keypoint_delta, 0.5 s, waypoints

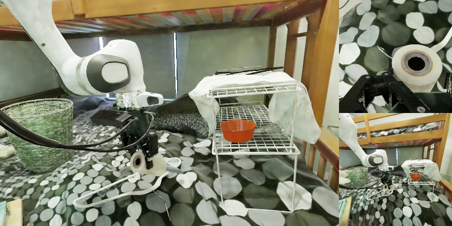R -96 318 556, 8 99 -10, -74 13 66, 61. Camera 492, -1 29 96, 100 5 0

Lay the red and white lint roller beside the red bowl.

R606469263490488665541459599
